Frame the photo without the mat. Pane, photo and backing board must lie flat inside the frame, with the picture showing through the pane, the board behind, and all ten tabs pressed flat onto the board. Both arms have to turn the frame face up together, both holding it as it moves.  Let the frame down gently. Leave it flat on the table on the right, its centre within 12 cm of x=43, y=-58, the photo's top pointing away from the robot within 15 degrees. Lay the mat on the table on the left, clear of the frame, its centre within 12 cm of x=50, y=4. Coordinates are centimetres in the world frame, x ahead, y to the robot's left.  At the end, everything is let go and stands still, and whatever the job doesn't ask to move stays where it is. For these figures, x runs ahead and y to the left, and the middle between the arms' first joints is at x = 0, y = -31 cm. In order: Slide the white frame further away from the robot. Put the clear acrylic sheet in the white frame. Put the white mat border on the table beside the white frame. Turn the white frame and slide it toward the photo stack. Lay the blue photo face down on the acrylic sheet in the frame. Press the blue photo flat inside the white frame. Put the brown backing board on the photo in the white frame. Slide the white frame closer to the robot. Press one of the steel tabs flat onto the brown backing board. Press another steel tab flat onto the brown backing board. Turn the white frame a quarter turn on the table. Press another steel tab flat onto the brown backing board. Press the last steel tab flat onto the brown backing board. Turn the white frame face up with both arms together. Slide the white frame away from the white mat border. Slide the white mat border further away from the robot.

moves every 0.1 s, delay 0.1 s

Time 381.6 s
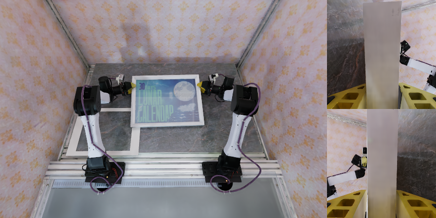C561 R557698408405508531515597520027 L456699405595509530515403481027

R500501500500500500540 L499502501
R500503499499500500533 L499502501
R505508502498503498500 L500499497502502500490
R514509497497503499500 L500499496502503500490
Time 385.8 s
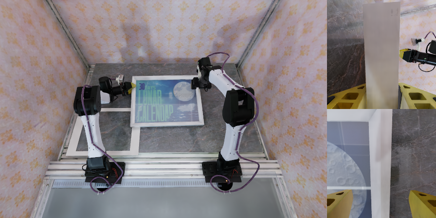C561 R557696402500594535600500502056 L455700406594510532516403484027

R499509501
R498505503
R498504502
R499504501
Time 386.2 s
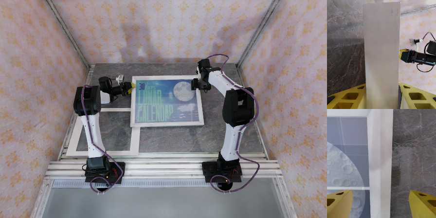C561 R557698402499593536600500502056 L455700406594510532516403483027

R499502500
hold
hold
hold
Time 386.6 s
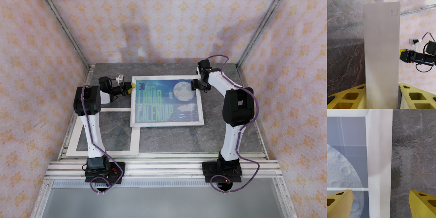C561 R557699402499593537600500502056 L455700406594510532516403483027

hold
hold
R499500499499500500460
R499500499499500500460
R499500500499500500462
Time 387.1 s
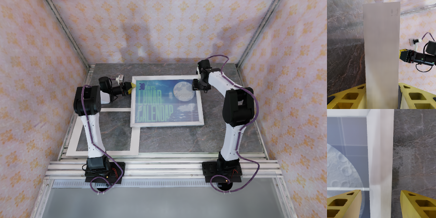C561 R557699402498593536600501502031 L455700406594510532516403483027

R501500500499501499477
R501500500499501499478
R501499500499501499478
L500499501500500500540
L500499501500500500540
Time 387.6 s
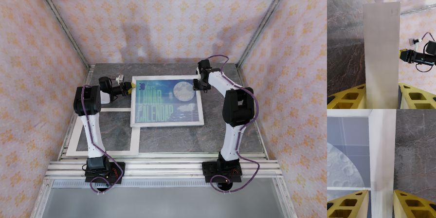C561 R557699402498593536600501502023 L455700406594510533517404479034

L500500500497500499532
R499493503 L501507497484501496500
R499492503 L493507492482501495500
R499493503 L484507488481502495500
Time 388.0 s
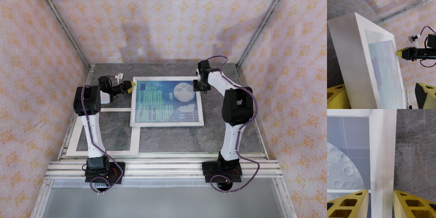C561 R557700402499594534600500501023 L455699406594509534521408466066

R500494501 L477507486479501494500
R500495500501500500490 L471506484477501493500
R500501500498499500490 L478503486473499493500
R499506502495499501490 L490502487469497493500
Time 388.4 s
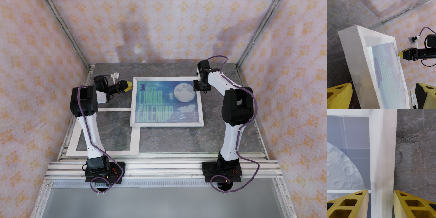C561 R558701401500595532600500500023 L448696407593509537524410462066

R497510506494498501490 L499499486463492495500
R496514507493497502490 L501497486458485498500
R504514507494496502490 L502502474455480503505
R511513508495495502490 L505510461454478506505
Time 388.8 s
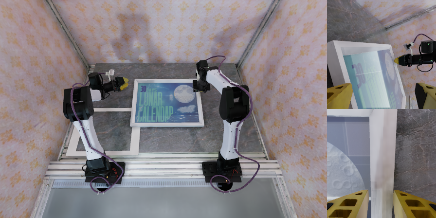C561 R558704401502597524600498500023 L444687406588515544530410470067

R525509509496494502490 L508529448452479508500
R537506511498494502490 L508545442450480509500
R548501511500493502490 L507556438449481512500
R555500507500494502490 L505560433449482514500
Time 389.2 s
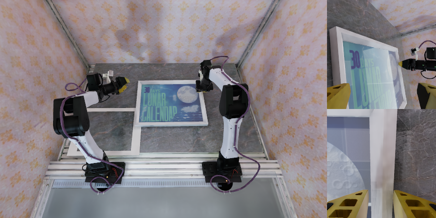C561 R566708404501598520600499501023 L447682395576535555547412491071

R557500504499494502490 L504557429451485517505
R556501502499493502490 L503553426452487519505
R554501501499493502490 L501551425453490522505
R552502500499492502490 L500551422454492524500
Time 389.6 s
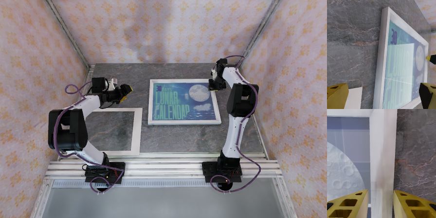C561 R587708406502598520600498500023 L450687381560562551566426512075

R552502499498493503490 L498549420456495527500
R553502498498493503490 L496544419458497530500
R544507498496495503490 L494537422462500533500
R534511499494496502490 L492531425466502535500
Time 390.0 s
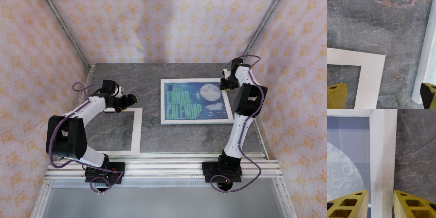C561 R606708407502598520600498501023 L453695365540585534585452520077

R516510500496496502490 L492526431471506536500
R503508499497497502490 L492524434475508537500
R498506496497497502490 L493526440479507532500
R497505496498497502490 L493529446481505526500
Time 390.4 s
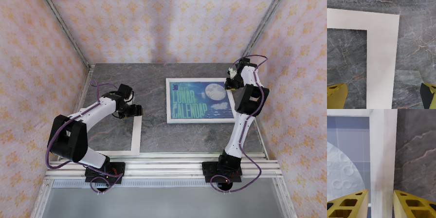C561 R613709409501598519600499501023 L458700352517596520598482504077

R497505495498497502533 L488533449481498519500
R497505495498497502533 L484538447480494515500
R496506493497497502527 L479536451479490512500
R495506491496497502500 L480527461482488510500
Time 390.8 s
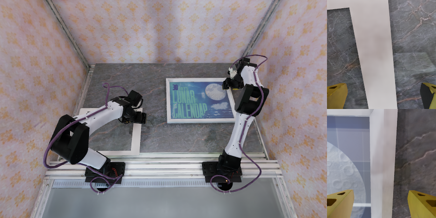C561 R613709409501598519600499502054 L460704345508598516599494490077

R495494487495498502500 L483519471485487509500
R495482483495498503500 L483517473485487508500
R495465475495498503500 L483518471484487509500
R496451469497498502500 L482518471484486509500
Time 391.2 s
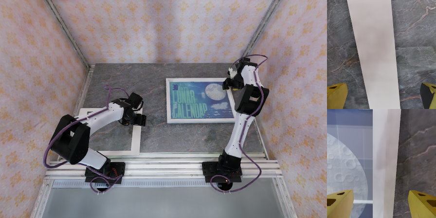C561 R613708407500599516600500503055 L460705344507599516599495490077

R498437466500499501500 L483517471484487508500
R500429467503499500500 L485512474486487507500
R499451473 L487506477489489506500
R497478479 L489503481491491505500
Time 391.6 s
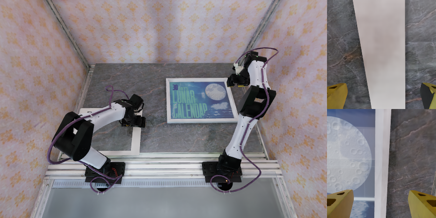C561 R613690402501598519600498502055 L458709341503600509600498494077

R496500485496498503500 L491501485493493503500
R496507488495499503500 L494501489495495502500
R496507490496499503500 L496501493497496502500
R497506490496499502500 L498500496
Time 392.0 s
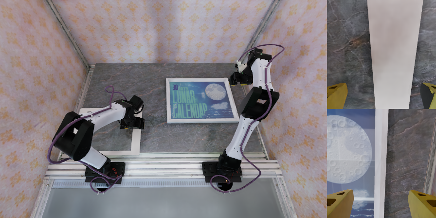C561 R613685399501598520600498503055 L457709337499600504600501500077

R497505492497499502500
R498502494
R499499498
R499497500
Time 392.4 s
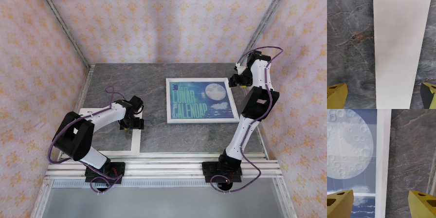C561 R613688397500599515600500503055 L456709336498600502600502503077

R499495501
R499495501
R499495501
R499495501
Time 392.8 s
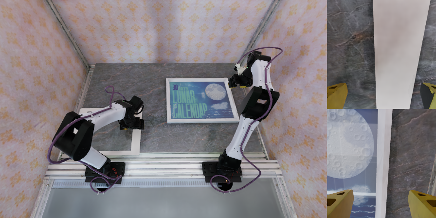C561 R613688397499599515600500504055 L456709336498600502600502502077

R500496501
R500498501
hold
hold
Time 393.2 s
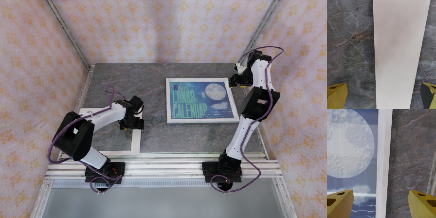C561 R613687397499599516600500504055 L456709336498600503600502502077

hold
L505503502
L509505504501500499500
L512508504
L514508507502499498500
L512509508503499497500
L509510509504498497500
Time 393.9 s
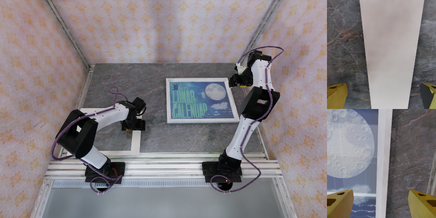C561 R613687397499599516600500504055 L458712335497600501600503500077

L506512507503498498500
L503514503501498499500
L502510503
L502507503
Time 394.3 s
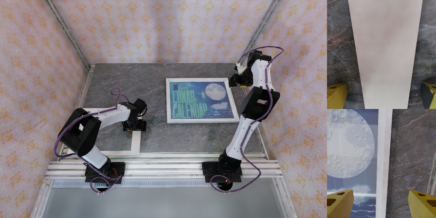C561 R613687397499599516600500504055 L459714336497600502600503500077

L502507503
L502507503
L502507503
L502507503
L502507503
L502507503
L502507503
L502507503
L502507503
L502507503
L502507503
L502507503501498499460
L502507503501498499460
L501507502500498499460
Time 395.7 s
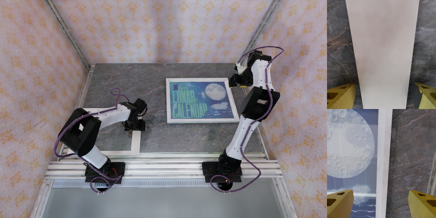C561 R613687397499599516600500504055 L460714336498600503600502500054

L500507500499498500460
L500507500499498500460
L500507500499498500460
L500507500
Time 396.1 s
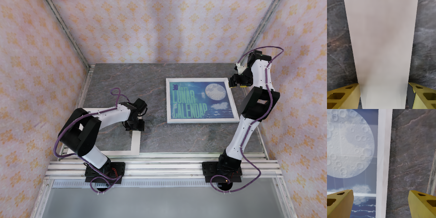C561 R613687397499599517600500504055 L460714336498600503600502500048

L500507500
L500507500
L500506500
L500506500
L500507500
L500507500
L500507500
L500507500
L499499505498499500490
L498491510497500501490
L501491531
L503491549499502500490
L503491561
L502491563499502499490
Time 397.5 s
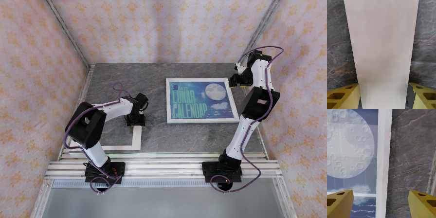C561 R613687397499599517600500504055 L461714346497600501600503501048

L501491561
L500492559497502500490
L499492557496502500490
L499492556495501500490
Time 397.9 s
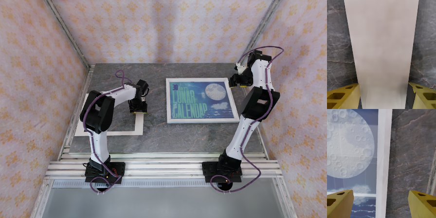C561 R613687397499599517600500504055 L462714368497600503600503501048

L499492553496501500490
L499492549496501500490
L500495538497501499490
L499498531498501499490
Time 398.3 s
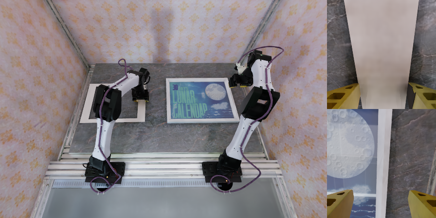C561 R613687397499599517600500504055 L464714389498600504600502501048

L497501515498501499490
L497502508
L497500503
L497500503
